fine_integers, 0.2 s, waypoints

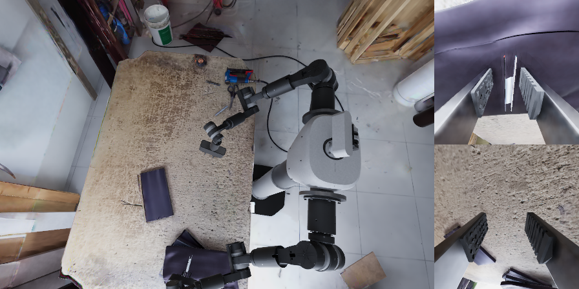R 516 -23 162, 18 5 -98, -97 17 -17, 45. L 528 659 94, -2 -17 -98, 100 -8 0, 32. Camera 419 311 1436, 5 -30 -95, -99 -16 0
51584,-2331,16248,-19181,22651,-1189,4512,52804,65943,9401,22234,20437,-2002,3223

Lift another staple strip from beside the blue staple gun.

51581,-2329,16233,-19189,22644,-1186,4594,52941,65948,10447,22232,20428,-1994,3934
